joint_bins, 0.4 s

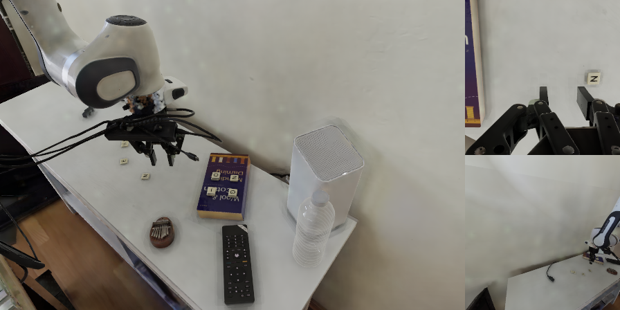R joints -21 36 4 -136 -16 171 -39, 452 -111 63, -2 1 -100, -61 79 3, 36. Camera 181 -616 595, 52 50 -70, 66 -75 -5

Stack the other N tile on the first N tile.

151 154 115 131 129 153 136 111
